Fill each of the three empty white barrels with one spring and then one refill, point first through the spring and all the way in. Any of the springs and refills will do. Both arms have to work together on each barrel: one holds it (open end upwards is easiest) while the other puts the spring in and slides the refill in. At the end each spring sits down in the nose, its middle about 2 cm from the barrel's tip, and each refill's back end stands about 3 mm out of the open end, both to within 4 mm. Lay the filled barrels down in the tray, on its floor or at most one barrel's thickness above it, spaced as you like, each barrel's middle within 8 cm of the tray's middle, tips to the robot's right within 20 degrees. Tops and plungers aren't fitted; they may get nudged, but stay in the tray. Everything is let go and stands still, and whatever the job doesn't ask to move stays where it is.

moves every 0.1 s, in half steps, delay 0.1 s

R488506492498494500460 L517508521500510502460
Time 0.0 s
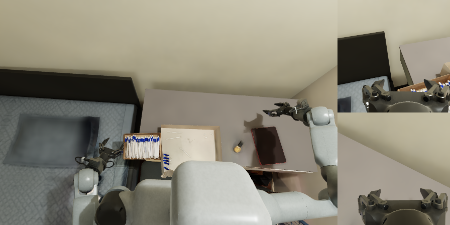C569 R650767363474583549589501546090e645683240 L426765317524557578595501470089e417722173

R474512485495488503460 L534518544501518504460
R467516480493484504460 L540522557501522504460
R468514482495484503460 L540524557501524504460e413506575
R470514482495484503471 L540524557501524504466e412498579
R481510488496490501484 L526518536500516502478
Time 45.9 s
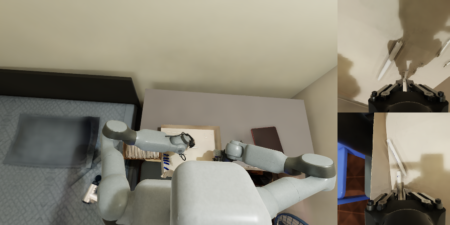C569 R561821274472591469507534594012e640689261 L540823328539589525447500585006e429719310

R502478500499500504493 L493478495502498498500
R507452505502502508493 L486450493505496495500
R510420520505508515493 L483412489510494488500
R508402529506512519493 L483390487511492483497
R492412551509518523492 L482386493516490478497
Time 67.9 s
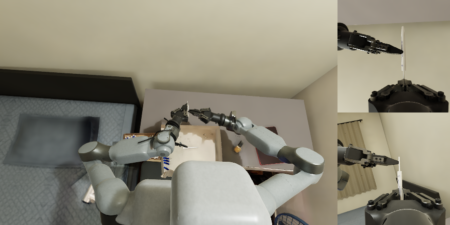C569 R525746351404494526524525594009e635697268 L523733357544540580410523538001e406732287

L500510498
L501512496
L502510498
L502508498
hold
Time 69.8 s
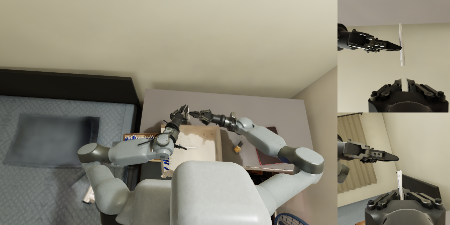C569 R526753349403502523523523595009e636697267 L522735354544540581410523538013e404732285

R508548458503490467492 L488502464497506505500
R508546458503490465492 L493510465496510509500
R506544458501490465492 L495512475498512509500
R506542458501490467492 L500514480498512509500
R506542458503490467492 L499516484498510509500
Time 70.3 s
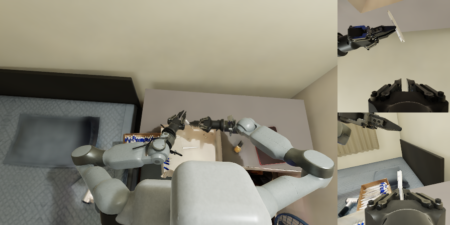C569 R527768338407533514520515597009e639691264 L519737347547544576412518543013e399729282

R506544458503490465492 L501516485498510509500
R503542456503490467492 L502518489498510509500
R503542456503490467492 L503518493498512509500
R503544454501490467492 L503520495496510509500
R501542455501488467492 L502520498498510509500e494494499
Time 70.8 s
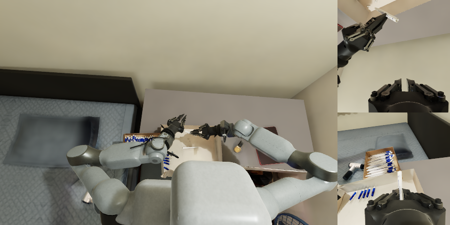C569 R530780327421561507515507599009e640687261 L520742344550550570415513551013e395726282

R501544455501488465492 L505520495498510509500
R497542454503488467492e495506513 L500522498498508509500
R494542452503488467492e492510520 L503522495496510509500
R494544452501488467492 L502522498496510509500
R495548454501486467492 L502520498498510509500e491474514
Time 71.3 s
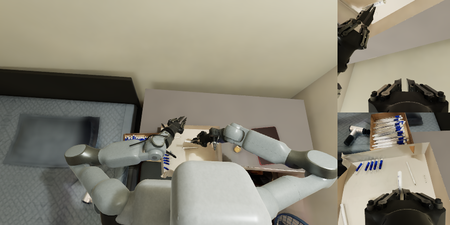C569 R532793316445583503508502600009e639687265 L521747342553556564420509559013e394724283

R495556456501486467492 L502520498498510509500e490470519
R490534471500490482492 L500512500499506506500
R487540478500492488492 L500510500499504504500
R500558488501494484492 L502512498499506504500
R496564482498492482492e460512561 L500512498499506506500e495474515
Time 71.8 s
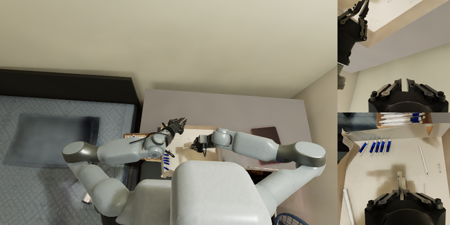C569 R532804310464593500501500600009e633690275 L522751341554560559423506564013e393720285

R496544489500494488492e468500552 L498508500499504504500e495472517
R497534496500496492492 L500506500499504504500
R500532500501498494492 L500508500499504504500
R497532496499498494492 L502508500
R499528496e474494534 L502506500500504502500e497478513
